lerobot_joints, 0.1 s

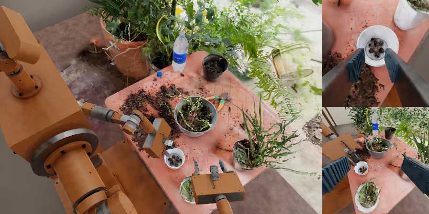R joints 104 -73 -55 -104 73 110 -60, 386 -343 297, 44 75 -50, 86 -50 0, 88. L joints -89 -117 152 -84 16 78 -6, 346 -153 101, 27 -42 -87, -82 -57 2, 33. Camera 67 -482 1189, 30 43 -85, 82 -57 0
{"right_j1.pos": 104.4, "right_j2.pos": -73.0, "right_j3.pos": -55.2, "right_j4.pos": -104.3, "right_j5.pos": 73.0, "right_j6.pos": 109.9, "right_j7.pos": -59.7, "right_grip.pos": 100, "left_j1.pos": -89.1, "left_j2.pos": -116.9, "left_j3.pos": 152.5, "left_j4.pos": -84.4, "left_j5.pos": 15.6, "left_j6.pos": 78.0, "left_j7.pos": -6.0, "left_grip.pos": 38}

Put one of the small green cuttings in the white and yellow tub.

{"right_j1.pos": 104.4, "right_j2.pos": -73.0, "right_j3.pos": -55.2, "right_j4.pos": -104.3, "right_j5.pos": 73.0, "right_j6.pos": 109.9, "right_j7.pos": -59.7, "right_grip.pos": 100, "left_j1.pos": -89.1, "left_j2.pos": -116.9, "left_j3.pos": 152.7, "left_j4.pos": -85.1, "left_j5.pos": 15.6, "left_j6.pos": 78.7, "left_j7.pos": -5.7, "left_grip.pos": 37}
